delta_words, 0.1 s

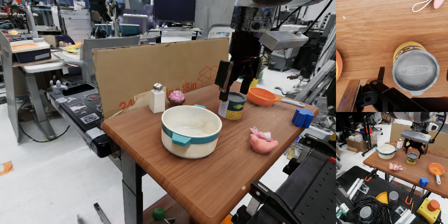R 193 208 487, 1 100 0, -80 1 -60, 88. Camera 264, 3 48 88, 100 -6 0

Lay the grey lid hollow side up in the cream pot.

R right 1 up 1 tipaway 0 close 4
